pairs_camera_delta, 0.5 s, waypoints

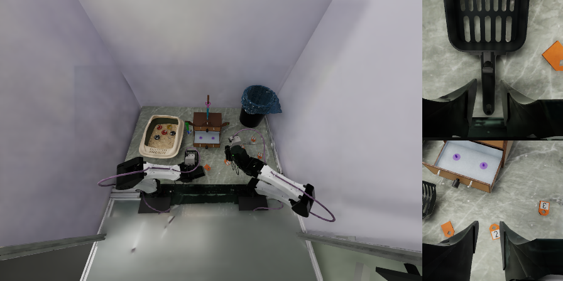R 111 67 878, -30 -45 84, 94 -26 20, 35. L -139 214 944, -4 -13 99, 100 0 4, 36. Camera 957, 4 -50 -86

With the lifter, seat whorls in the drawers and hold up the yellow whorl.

R: grip=-1 | L: position x=-3 y=-39 z=-43 rotation rx=+3.1 ry=-0.1 rz=+2.6
